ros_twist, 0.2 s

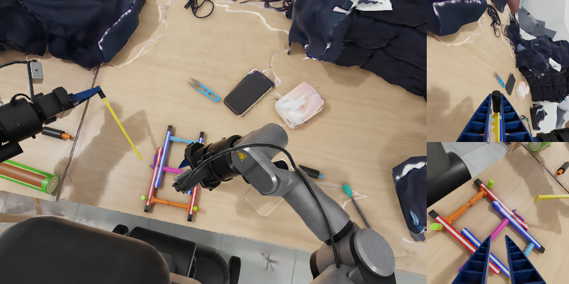R 273 -19 94, -23 58 -78, 65 69 32, 21. L 405 256 164, 74 -52 -42, 10 -53 84, 13. Camera 189 -120 911, 21 6 -98, 26 -97 0

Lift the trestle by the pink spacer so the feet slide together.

right_twist: {linear: {x: -0.006, y: 0.006, z: -0.051}, angular: {x: -0.33, y: 0.24, z: -0.54}}
right_gripper: {position: 0.022}
left_twist: {linear: {x: 0.000, y: 0.000, z: 0.000}, angular: {x: 0.00, y: 0.00, z: 0.00}}
left_gripper: {position: 0.000}
